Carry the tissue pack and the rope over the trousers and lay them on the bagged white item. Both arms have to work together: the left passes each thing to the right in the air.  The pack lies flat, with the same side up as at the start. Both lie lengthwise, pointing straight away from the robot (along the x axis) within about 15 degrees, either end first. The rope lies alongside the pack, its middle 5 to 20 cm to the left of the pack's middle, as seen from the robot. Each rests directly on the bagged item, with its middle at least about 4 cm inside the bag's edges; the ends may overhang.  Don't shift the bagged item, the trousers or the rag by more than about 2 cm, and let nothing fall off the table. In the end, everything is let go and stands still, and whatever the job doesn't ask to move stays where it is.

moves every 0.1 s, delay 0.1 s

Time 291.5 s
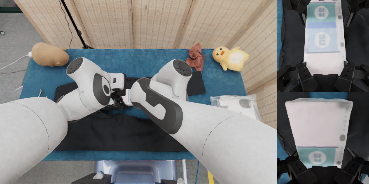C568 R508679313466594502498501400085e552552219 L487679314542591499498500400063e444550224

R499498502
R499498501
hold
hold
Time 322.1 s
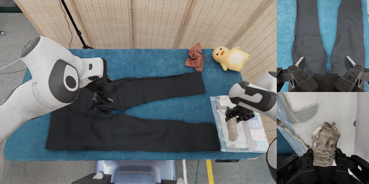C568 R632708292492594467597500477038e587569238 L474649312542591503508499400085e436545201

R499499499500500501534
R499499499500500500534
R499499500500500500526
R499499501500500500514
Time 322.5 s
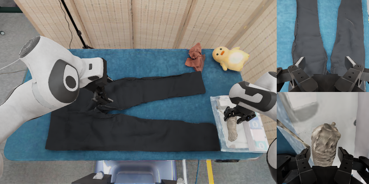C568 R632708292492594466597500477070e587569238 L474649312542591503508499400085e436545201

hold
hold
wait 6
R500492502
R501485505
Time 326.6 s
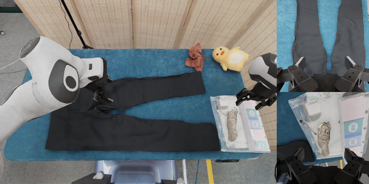C568 R635677303492594466597501477085e583563232 L474649312542590503508500400085e436545201

hold
hold
hold
hold
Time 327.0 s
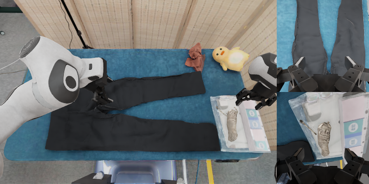C568 R635677303492594466597501477085e583563232 L474649312542590503508500400085e436545201

done
